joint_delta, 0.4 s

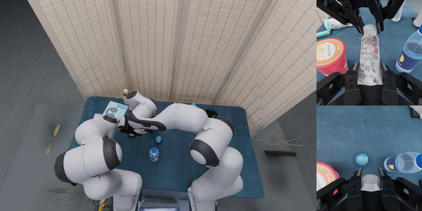R joints 16 16 33 -114 -12 103 101, 348 99 198, -21 -33 -92, -98 6 20, 28. L joints -6 -9 23 -159 -56 118 101, 343 184 163, 5 -80 -60, -100 -6 0, 38. Camera -101 44 1253, 52 2 -85, 4 -100 1

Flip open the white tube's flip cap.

R439391496362665677369472 L498500502501501499499462
